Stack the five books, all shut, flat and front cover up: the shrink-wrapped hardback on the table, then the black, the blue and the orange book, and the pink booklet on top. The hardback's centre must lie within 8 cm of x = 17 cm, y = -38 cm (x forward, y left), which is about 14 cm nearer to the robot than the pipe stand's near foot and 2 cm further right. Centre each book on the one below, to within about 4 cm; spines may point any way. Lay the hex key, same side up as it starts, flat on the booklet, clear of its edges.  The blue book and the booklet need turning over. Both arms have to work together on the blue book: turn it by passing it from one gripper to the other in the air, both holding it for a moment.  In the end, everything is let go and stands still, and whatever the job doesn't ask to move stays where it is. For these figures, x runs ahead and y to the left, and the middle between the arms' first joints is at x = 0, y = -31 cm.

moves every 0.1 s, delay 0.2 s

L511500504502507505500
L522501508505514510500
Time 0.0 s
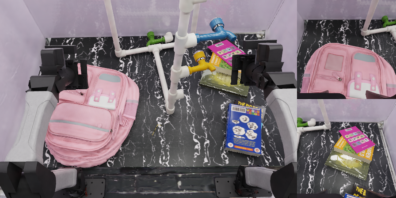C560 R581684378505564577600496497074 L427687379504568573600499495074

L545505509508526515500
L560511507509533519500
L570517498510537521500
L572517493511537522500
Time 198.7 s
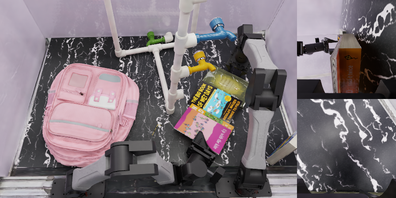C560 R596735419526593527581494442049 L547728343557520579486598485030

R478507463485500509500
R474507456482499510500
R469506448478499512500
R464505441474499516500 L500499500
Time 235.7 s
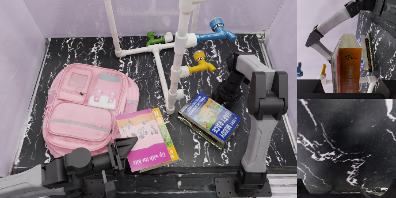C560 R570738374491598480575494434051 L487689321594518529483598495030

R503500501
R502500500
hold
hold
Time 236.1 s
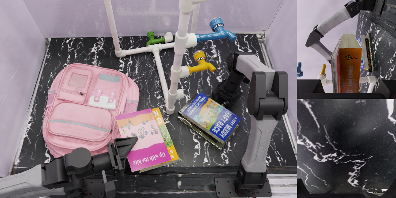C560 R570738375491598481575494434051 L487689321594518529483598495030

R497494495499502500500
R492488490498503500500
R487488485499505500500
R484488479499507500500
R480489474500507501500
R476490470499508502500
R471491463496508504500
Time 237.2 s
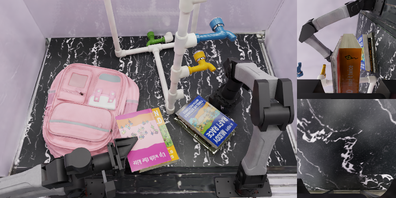C560 R564737366494599489567496426051 L487689321594518529483598495030

R466493454492509507500
R466493454492508507500
R466493454491508507500
R467494453491507507500
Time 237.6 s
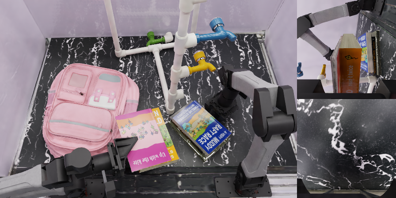C560 R558737359494599490561496421051 L487689321594518529483598495030

R469494452491506507500
R478493460492503507500
R486494469492500505500
R497493481493499504500
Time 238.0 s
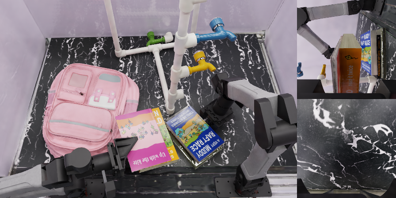C560 R552736351493599491557496418051 L487689321594518529483598495030

R505491488495498503500
R512490490495497501500
R517488493495496500500
R527477498499490496500
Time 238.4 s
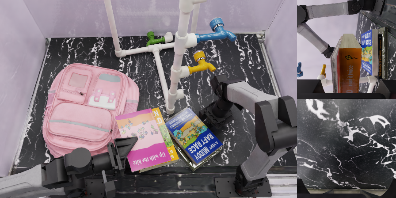C560 R553736349493599489557495418051 L487689321594518529483598495030

R535467501502483493500
R538462504505478492500
R539460504506476492500
R533465501506475494500
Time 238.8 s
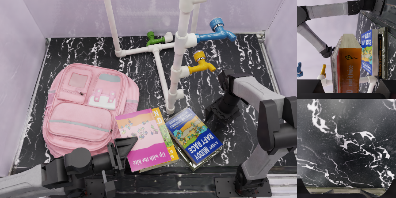C560 R561729353498600490564494424051 L487689321594518529483598495030

R529471500505474496500
R524477497503472497493
R522479497502472498493
R520480499503471498494
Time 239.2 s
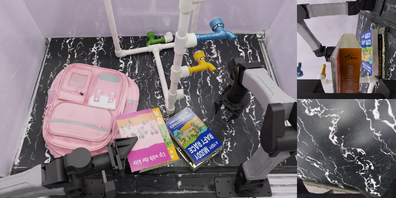C560 R570720356504600497580495440047 L487689321594518529483598495030

R520481499503471499500
R520482499503471498494
R521481499502472498500
R520481500503471498494
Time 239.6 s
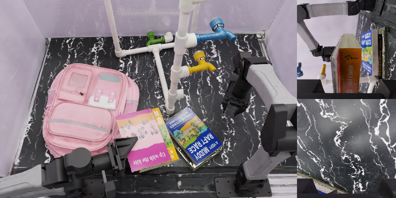C560 R575716358505600503593496462040 L487689321594518529483598495030

R520481501503471499500
R519482501503475499495
R518481501503478499500
R511486499502485499500
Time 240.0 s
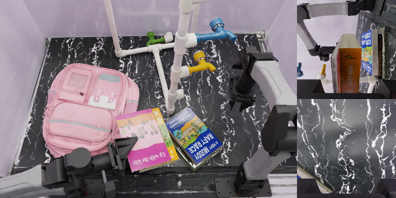C560 R581711360505600508599496487032 L487689321594518529483598495030

R506490497501490500500
R502494494500494500500
R501494494500497500500
R500494494
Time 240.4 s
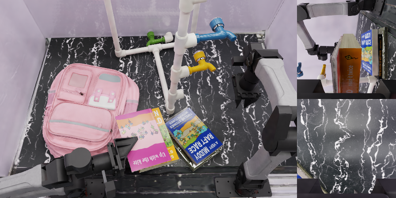C560 R584709361505599510600495498029 L487689321594518529483598495030

R500494495
R500495495
R500495497
R500497498
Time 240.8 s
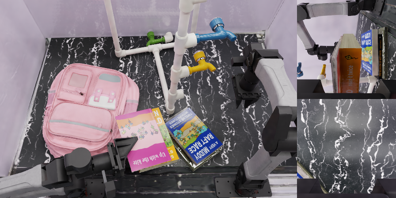C560 R584708360505599510600495499029 L487689321594518529483598495030

hold
hold
hold
hold
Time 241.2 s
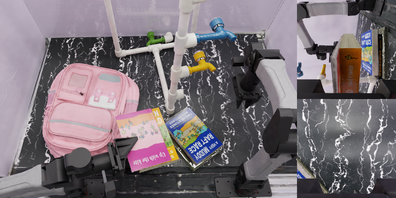C560 R584707360505599511600495500029 L487689321594518529483598495030

L507487506501496496490
L513473513501492492490
L525468517501489490490
L532462519501487488490
L531459517502488486490
L532462516502488486490
